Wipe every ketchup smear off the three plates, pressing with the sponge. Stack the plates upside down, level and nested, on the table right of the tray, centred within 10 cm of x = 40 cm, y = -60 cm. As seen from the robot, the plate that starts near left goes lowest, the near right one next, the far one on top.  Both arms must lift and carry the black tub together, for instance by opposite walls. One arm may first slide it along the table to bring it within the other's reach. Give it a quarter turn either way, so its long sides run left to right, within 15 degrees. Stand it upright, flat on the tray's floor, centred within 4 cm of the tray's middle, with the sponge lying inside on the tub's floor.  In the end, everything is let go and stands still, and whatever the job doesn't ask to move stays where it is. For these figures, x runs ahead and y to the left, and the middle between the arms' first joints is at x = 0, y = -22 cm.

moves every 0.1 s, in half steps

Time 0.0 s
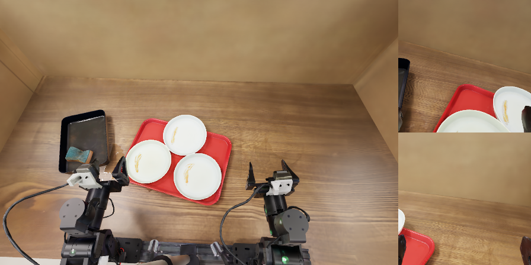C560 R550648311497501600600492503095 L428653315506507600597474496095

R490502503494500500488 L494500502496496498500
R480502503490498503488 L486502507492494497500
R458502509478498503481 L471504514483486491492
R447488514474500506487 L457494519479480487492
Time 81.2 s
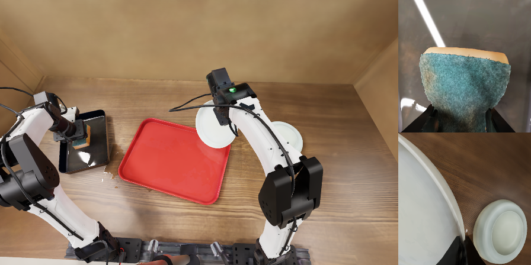C560 R533654358532583546585454524003 L379685352493597524597501525038

R540432503521484483498 L501566492492500495500
R546428503523482478498 L503558490491500493500
R552428505526480476498 L503548492492500495500
R540438499521482483498 L502540494494500494500
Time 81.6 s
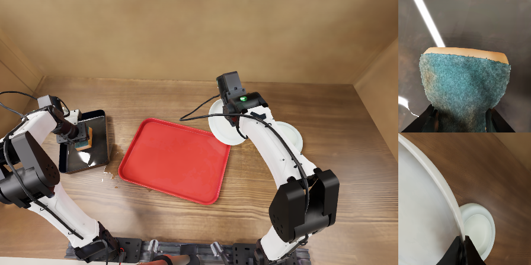C560 R543649358540573555576440525003 L379689352493597524597501525038

R548434499520482477498 L505540490492500495521
R552434505524478472498 L505536490492500495521
R540444501517482481498 L503534492492498495512
R550446497516480475498 L503532492492500495507
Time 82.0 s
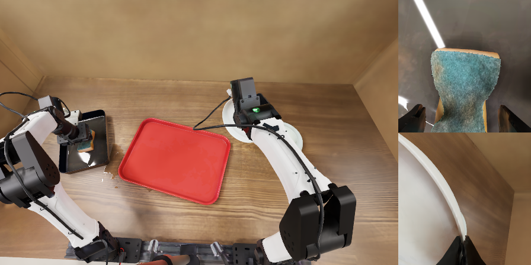C560 R553645359547562563564427523003 L379690352493597523597501525059

R554444504522478472498 L503530492492500495506
R540452499517480479498 L504524494494500494500
R546454501514478473498 L502490496
R551452509522474468498 L502464498
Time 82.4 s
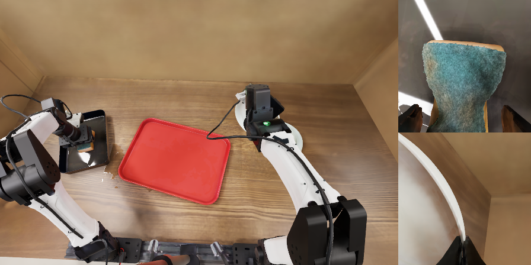C560 R564643359553547571552416518003 L380693349495598518597500525063

R536458506514478477498 L498462504
R530464502508476475498 L486430523510500499495
R527462514516472477498 L480406525512498499495
R527462514518472477498 L478396530514498499494
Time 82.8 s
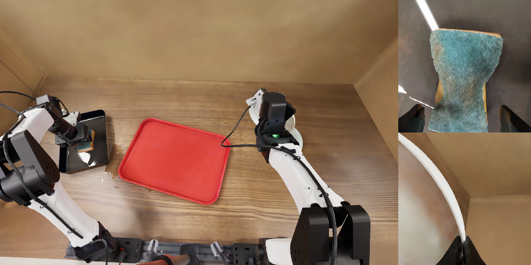C560 R574643359556535575538409515003 L380687349498599515597498526059

R531468512516472473498 L462398539518500499494
R527470516518468473498 L451402545520502497494
R525474520516468471498 L443410550520502495494
R524484522514468471498 L437448552515502491494
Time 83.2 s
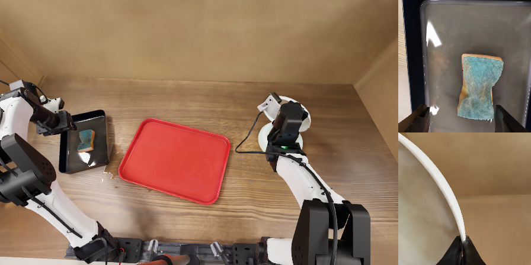C560 R585641359558519580523403507003 L371672354498597523596496527050

R518498529510466471498 L437480552511504489494
R516510531508466471498 L435494552511504487494
R498504528505470478498 L457494539509504491494
R488496527505470482498 L462500537512504493494
